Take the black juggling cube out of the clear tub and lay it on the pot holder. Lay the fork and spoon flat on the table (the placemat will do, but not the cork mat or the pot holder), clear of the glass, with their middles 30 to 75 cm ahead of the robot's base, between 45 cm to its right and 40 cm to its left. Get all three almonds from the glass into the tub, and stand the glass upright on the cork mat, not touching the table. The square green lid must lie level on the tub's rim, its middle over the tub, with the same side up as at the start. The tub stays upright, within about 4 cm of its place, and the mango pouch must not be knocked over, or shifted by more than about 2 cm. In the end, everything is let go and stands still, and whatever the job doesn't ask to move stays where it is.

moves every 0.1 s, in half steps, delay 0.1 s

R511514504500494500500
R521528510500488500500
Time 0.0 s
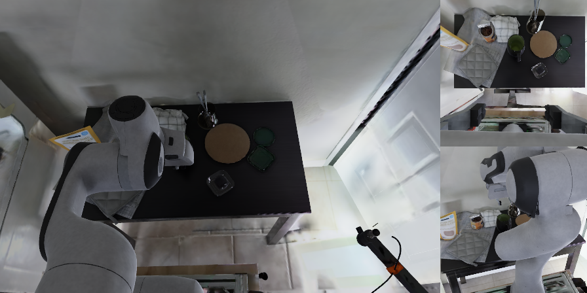C563 R458692335502600501600498502077e460608219

R548566522498472500495
R575604532498458500495
R598640541494448501500
R609660547492444500500
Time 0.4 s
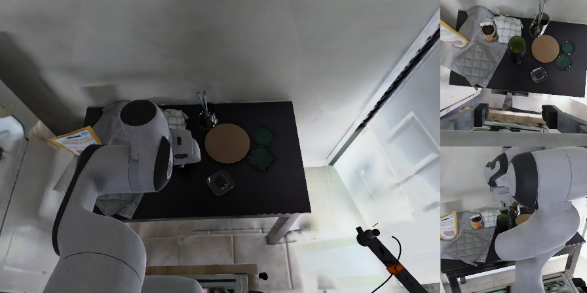C563 R463698337501600504599499515070e461606223

R610666549489442498493
R608668551491444498493
R602666551491448498495
R598660552491454496500
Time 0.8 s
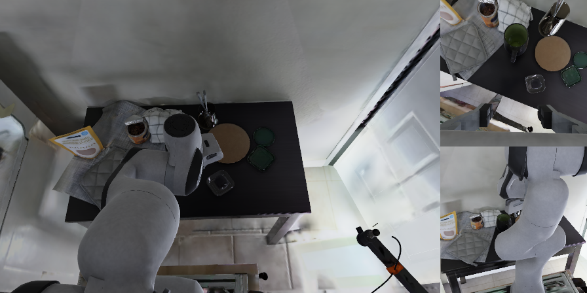C563 R479720343499600503591500542061e464602246

R585654548491464498500
R572650547493474497500
R557640542495482497500
R547628536495490497500
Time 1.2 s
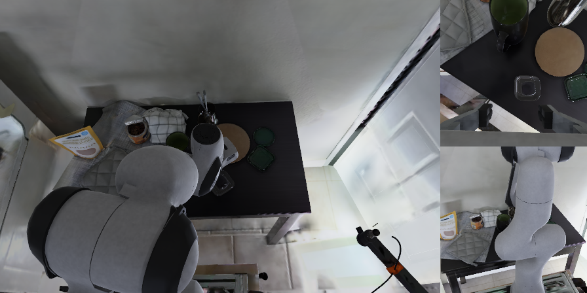C563 R491740348498600502583500556060e466604273

R537608528495494497500
R532590523
R524566517
R520548514
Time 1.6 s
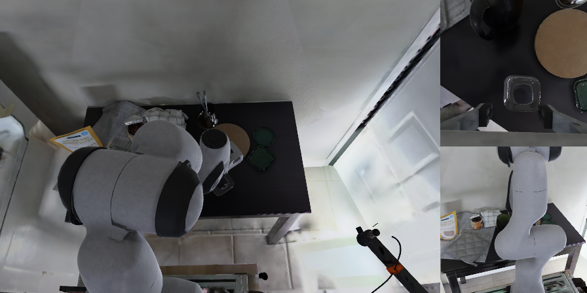C563 R496754351500600500581500558060e466611291

R512530509
R508520506
R505514505
R503512503
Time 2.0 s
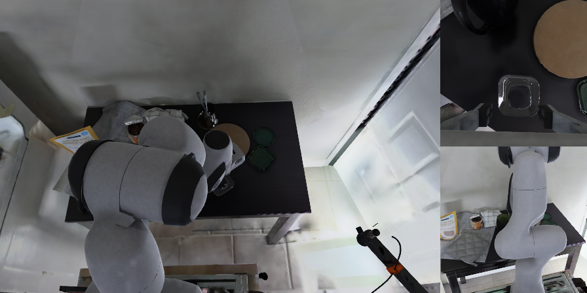C563 R497758352500600499581500559060e468614295

R503512503
R503512503
R505512503
R504512501
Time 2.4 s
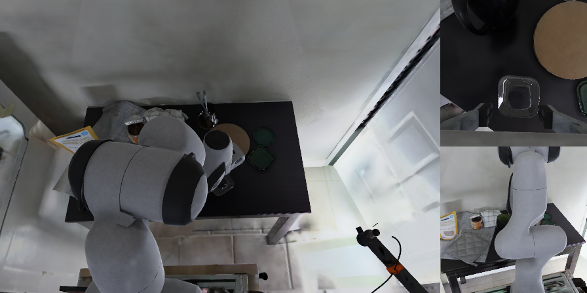C563 R497758352500600500581500559060e468614296

R502510502
R500506502
R500500502
hold
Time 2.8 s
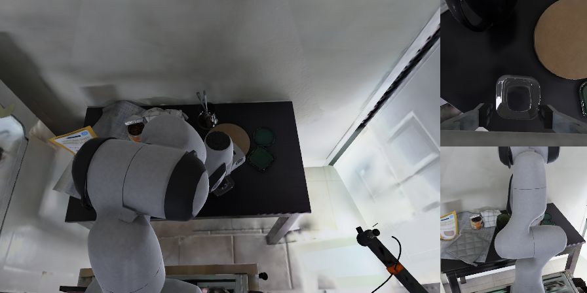C563 R498760352500600499580501559060e468615297

R500496500
R500496498
R500496498
R500496498
R500496498
R500496498
R500496498
R500496498
R500496498
R500496498
R500496498
R500496498
R500496498
R500502498
R500508498500498500500
R502520500500496500500
R502532502500494500500
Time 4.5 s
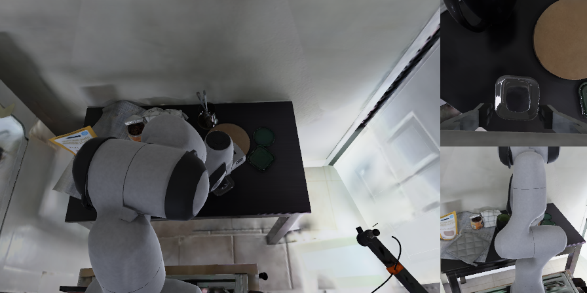C563 R498760353500600499580500560060e468616298

R505540503500494500500
R505548505500494500500
R506550507
R504548509500494498500
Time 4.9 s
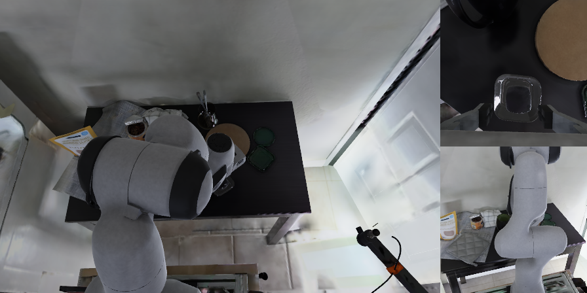C563 R498762352499600500579501562060e470617299

R505542511
R503536514
R503528512
R501524512
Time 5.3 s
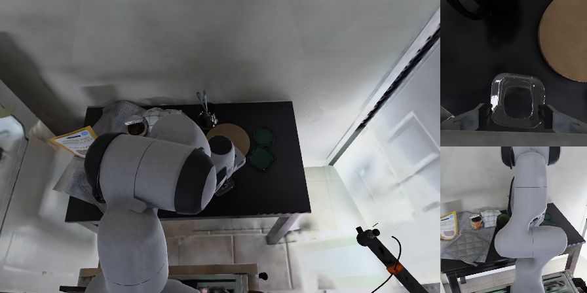C563 R499765352499600500578501563060e471619301

R502522510500498500495
R500520510500498500495
R502520510500500500495
R502520508500500498495
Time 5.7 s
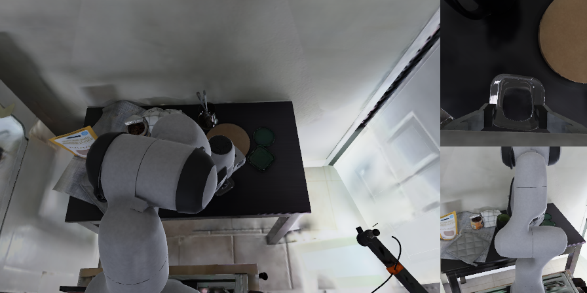C563 R499766353499600500577501563051e471619302

R501516506500500498495
R501510504500500500496
R498504502
hold
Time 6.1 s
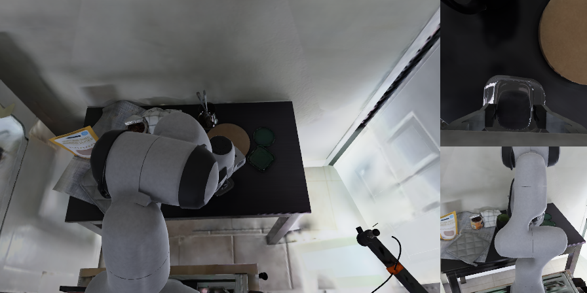C563 R499768354500600500577500563042e472621304

R500496500500500500505
R500496498
R500496498
R500496498
R500504498
R500512498
R500512498
R500512498
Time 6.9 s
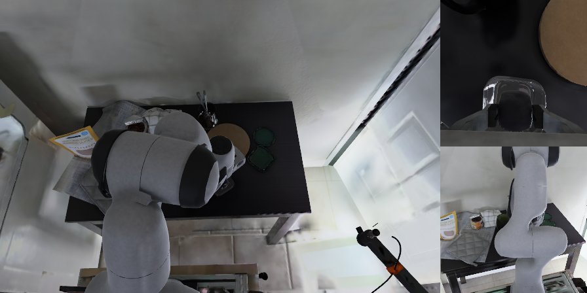C563 R499768354500600500577500563041e472621304

R500512498
R500510498
R500508498500500500495
R500506498498500500495
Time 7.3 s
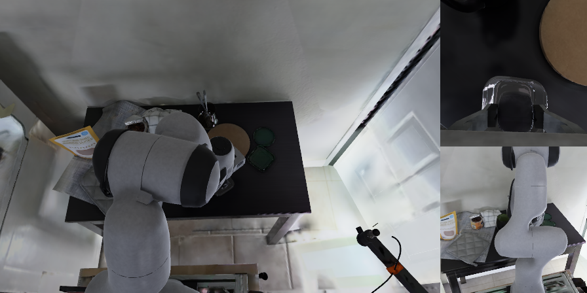C563 R499769354500600500577500563040e472622305

R500506498498500500495
R500504498498500500495
R500504498498500500495
R500504498498500500495
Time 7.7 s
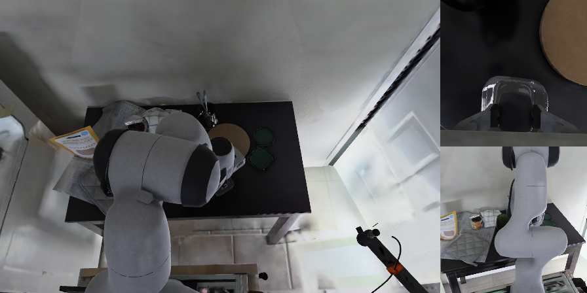C563 R499769354500600500577500563035e473622305

R500504498498500500508
R500504498
R500504498
R500504498
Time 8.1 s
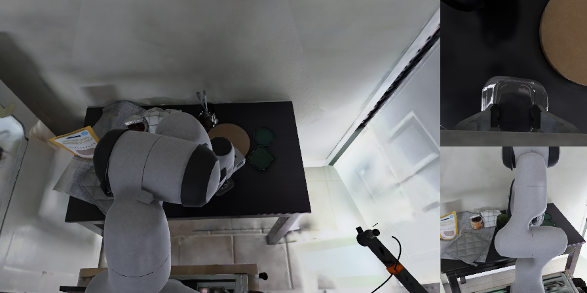C563 R499769354500600500577500563035e472622305

R500504498
R500504498
R500504498
R500504498
R500504498
R500504498
R500496498
R500488498
R500466498
R500444498
R500408498
R496374499
R478346501
R459330499
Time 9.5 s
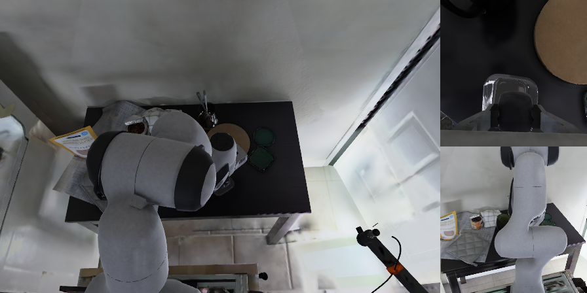C563 R501763355500600499577501564035e470619301

R423336495
R395348491
R363380482502508502500
R342410474500510502500
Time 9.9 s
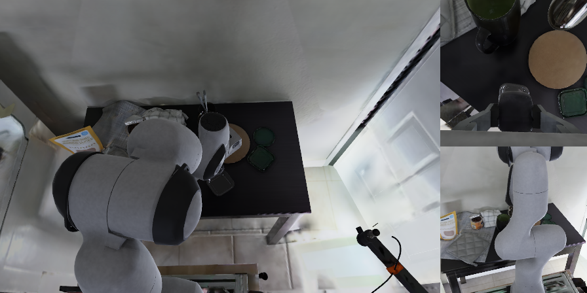C563 R493744359500600499576500564035e465609286

R324444464500514500500
R314466458500516500500
R317484454500518498500
R325492454500520498500
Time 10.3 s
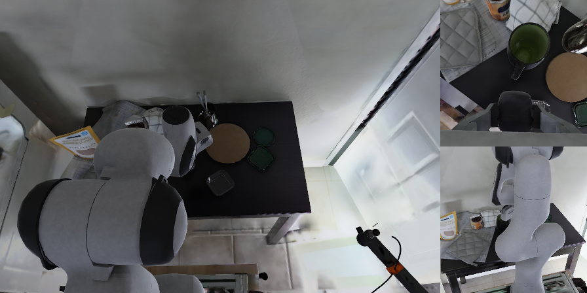C563 R467738359499600499580502560035e460605277

R332496456502522498500
R336498457503522497500
R337502461503522497500
R336508464503522497500
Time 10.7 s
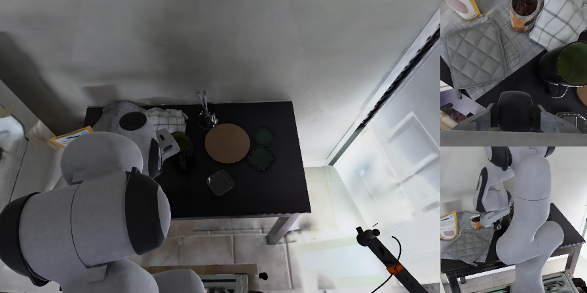C563 R439739354498600498585503553035e454605277

R347520469503520495500
R357530475503520495500
R384546487501516496500
R406558495501514496500
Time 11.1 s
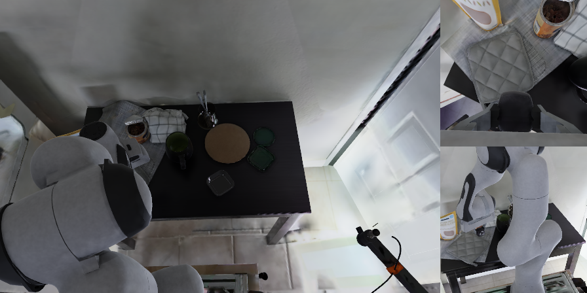C563 R415742349498600499589502546035e448607279

R439574502501510496500
R460582505503508495500
R477582507503506495500
R487576507503506495500
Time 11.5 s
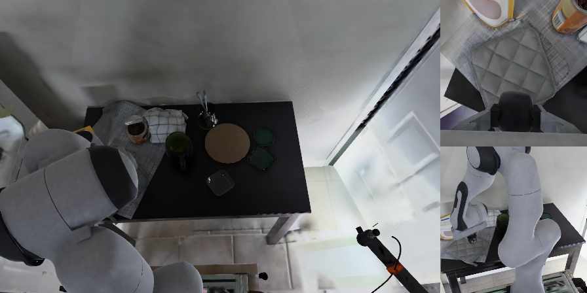C563 R405753347498600498591502542035e441612288

R492560508503504497500
R494546510503504497500
R496526509503504497500
R496512509505504497500
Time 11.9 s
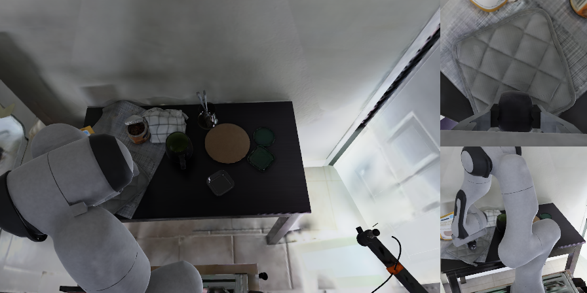C563 R403765347498600497591503542035e436619297

R498498509505504497500
R499490506505504497500
R499488506505502495500
R499488504505502495500
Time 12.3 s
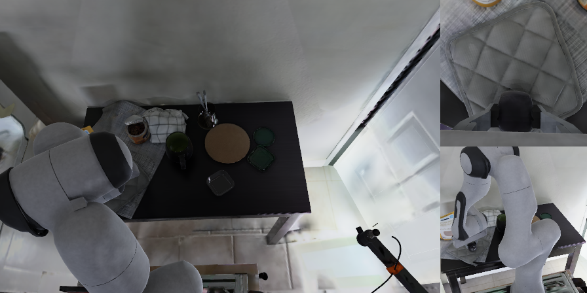C563 R403767348498600498591503541035e435621299

R499488504505502497500
R499488504503504497500
R500488502
R500490502
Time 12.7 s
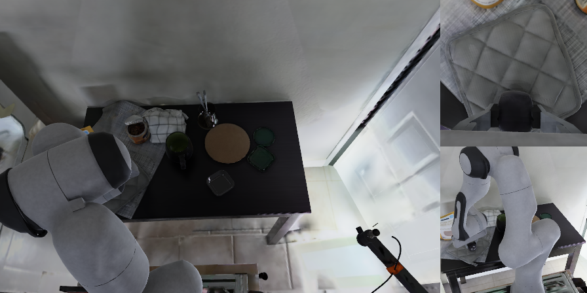C563 R403767348499600499591501541035e435621299

R502490500
R502490500
R502490498
R502490498
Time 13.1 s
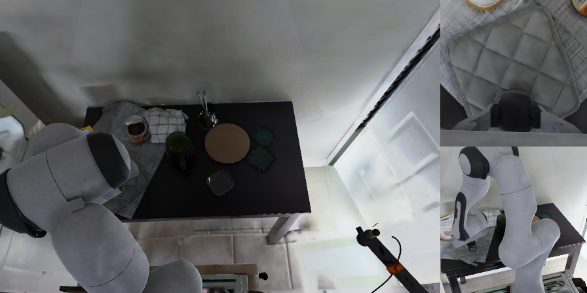C563 R403766349500600499592501540035e434621299

R502490498
R503492497
R503494495
R505498493
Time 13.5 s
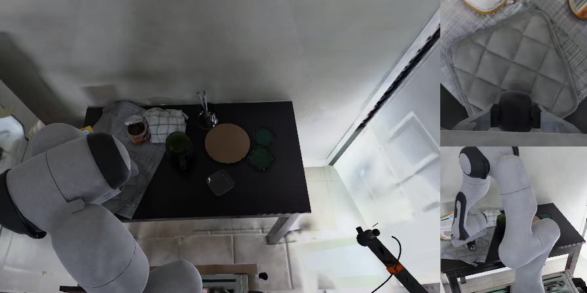C563 R402766349499600500592501540035e435620298

R505500493
R505500493
R503500495
hold
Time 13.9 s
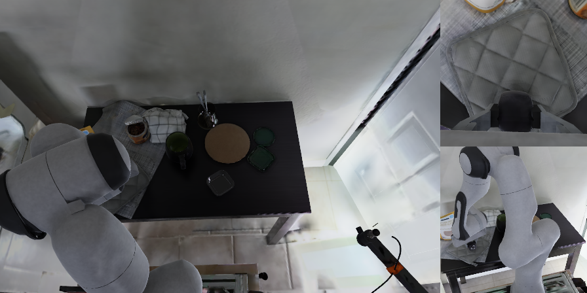C563 R403765348500600499592501540035e435620298

hold
hold
hold
R498500502500500500533
R500500502500500500533
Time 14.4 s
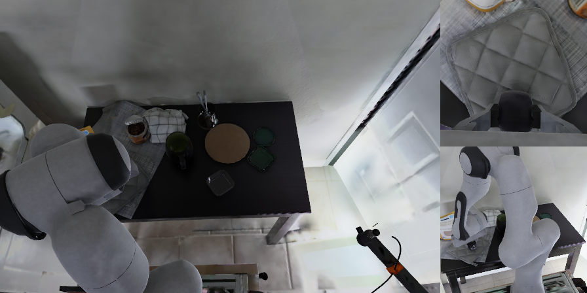C563 R403765348500600499592501540041e435620298

R500500502500500500521
hold
hold
hold
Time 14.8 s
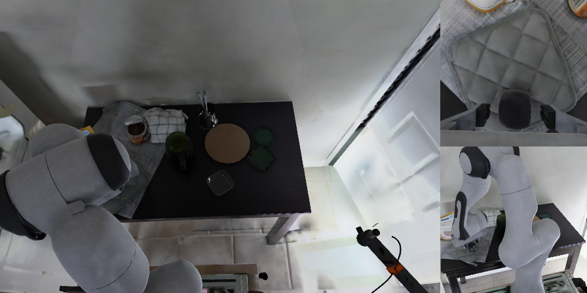C563 R403765348500600499592501540066e435619297

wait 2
R500490500
R500478500
R500444500
R500414500
R500378498
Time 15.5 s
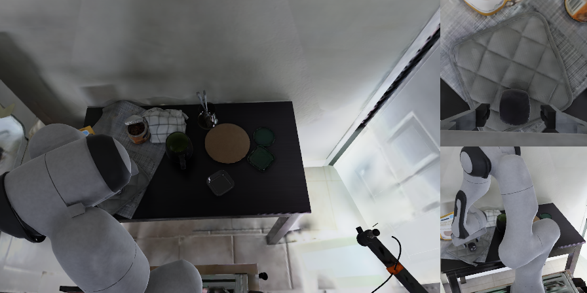C563 R403762349500600499592500540066e436617295

R501356494
R533350517512500509477
R563356541520502518477
R599382564528502522472
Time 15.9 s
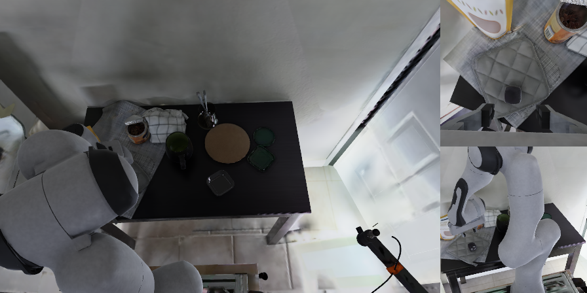C563 R404743352499600502592500539043e444609283

R621406579528502524493
R632436593530502524493
R635458605530500522509
R634478611529500520500
